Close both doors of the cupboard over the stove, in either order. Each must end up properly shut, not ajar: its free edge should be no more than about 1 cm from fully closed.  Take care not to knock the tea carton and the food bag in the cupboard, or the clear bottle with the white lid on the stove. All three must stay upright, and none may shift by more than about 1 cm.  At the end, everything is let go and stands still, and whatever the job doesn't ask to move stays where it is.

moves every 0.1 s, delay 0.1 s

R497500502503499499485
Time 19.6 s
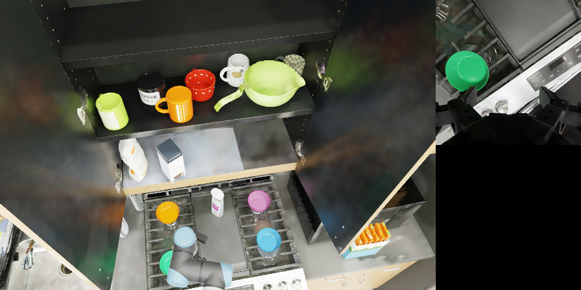C553 R467859363501600501590499456085

R494499504506498498485
R484497509515495496485
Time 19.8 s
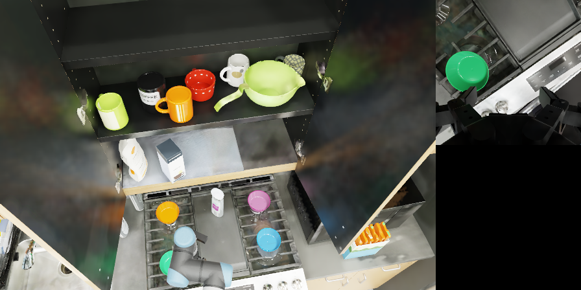C553 R467859364501600502590500456085

R475495513522492494490
R462491519534488492491
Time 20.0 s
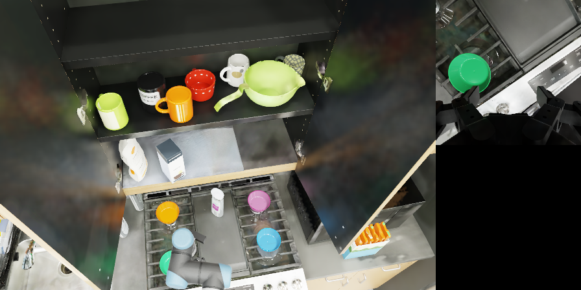C553 R465858365503600507590500457074

R451487523543485491500
R442481524551482490500
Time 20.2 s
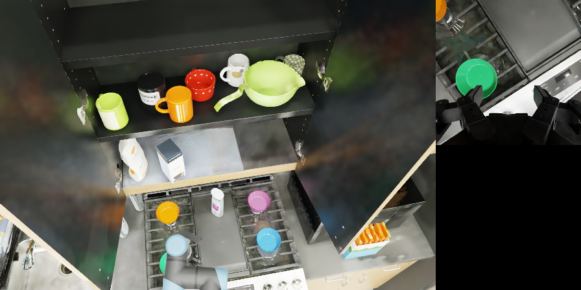C553 R461857367505598520592503462070

R435476523556480491500
R432470517558479492500
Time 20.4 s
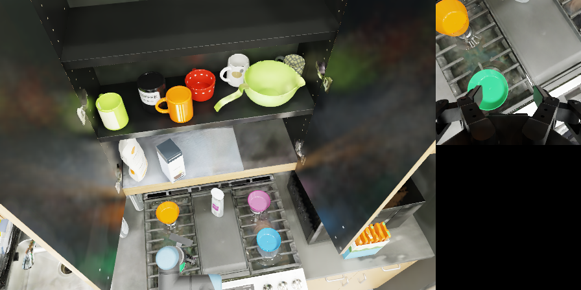C553 R455855371507591540595506469070

R430465510560479493500
R429460500560479494500
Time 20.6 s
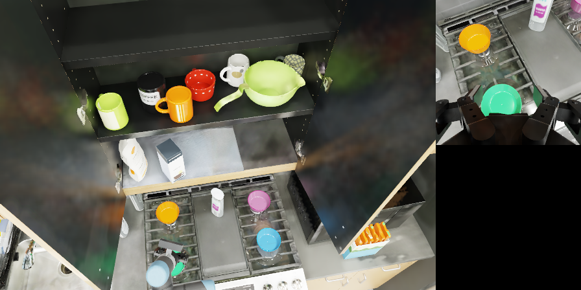C553 R447852374506579561598508480069

R429456492560480495500
R429452481561481496500
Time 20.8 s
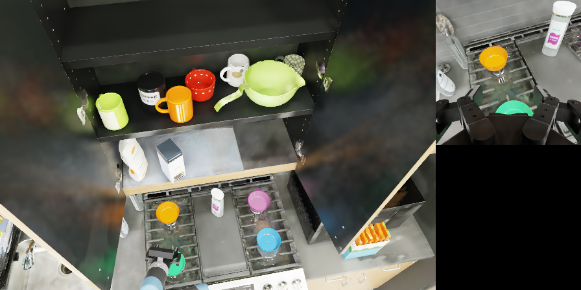C553 R439847375502562579599509490069

R428448472562481496500
R426444462564482497500
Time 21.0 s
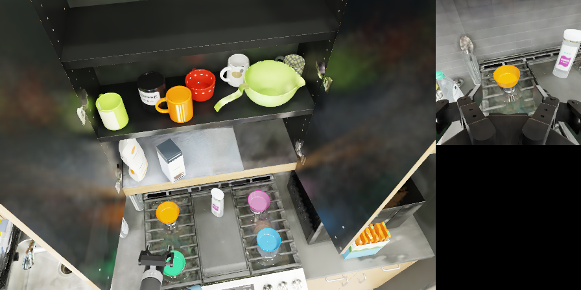C553 R431842375496544590600509500069

R425441452566482499500
R424438443568483501500
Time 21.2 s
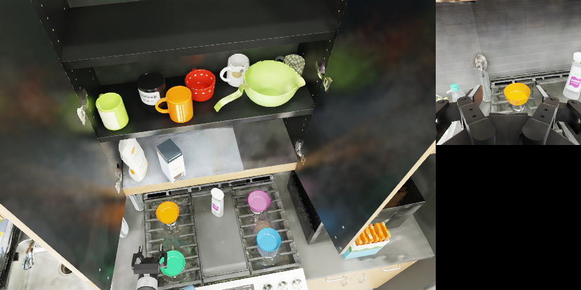C553 R424837373491525596599507508069

R423436434571484503500
R426431428573485507500
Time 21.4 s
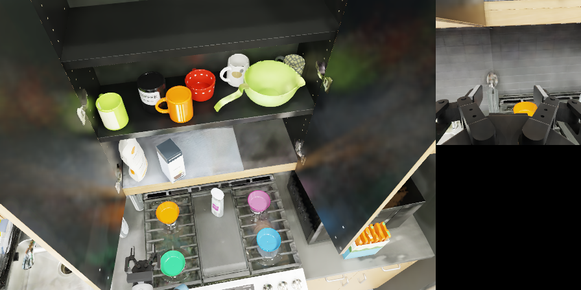C553 R417831370485506599599504515069

R429428423574486510500
R441428426569487514500
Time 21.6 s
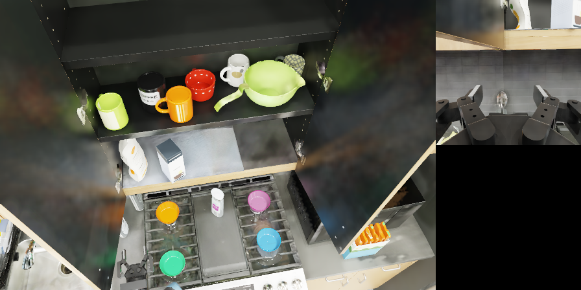C553 R410824365479485597598501521069

R454430430563488516500
R469443442550490515500
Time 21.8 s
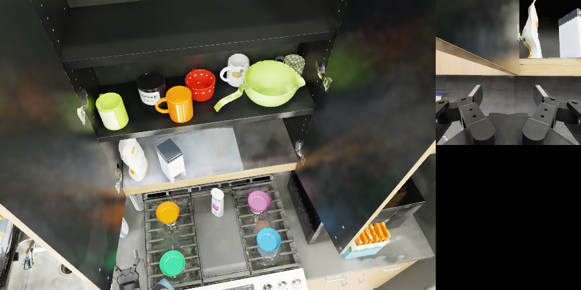C553 R402815358475460588596499527069

R483457456536492513500
R492474473522495508500
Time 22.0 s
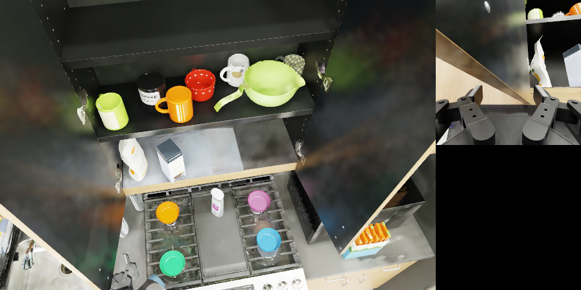C553 R398807351474439575595499532069

R496485485512496504500
R498493493506498502500
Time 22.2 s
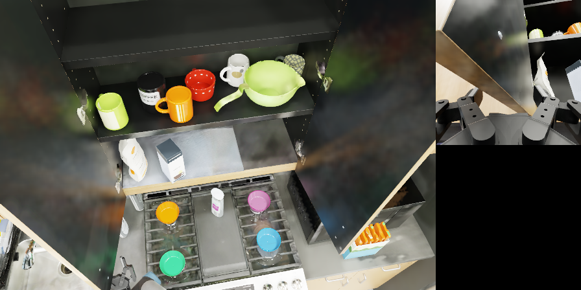C553 R397803347476430567594500534069

R499497497
hold
